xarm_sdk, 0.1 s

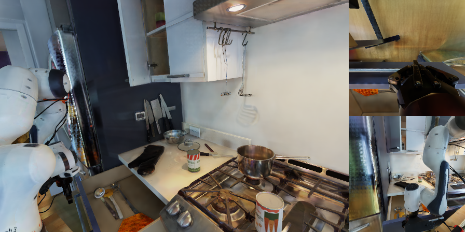R 230 414 -78, 1 -1 -100, 25 97 -1, 0. Camera -8 -572 552, 75 62 -24, 62 -78 -8
arm.set_servo_cartesian([230.1, 413.9, -78.5, -179.6, 0.6, 165.6])
arm.set_gripper_position(3)

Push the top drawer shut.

arm.set_servo_cartesian([231.7, 415.3, -84.4, -179.6, 1.7, 165.6])
arm.set_gripper_position(0)
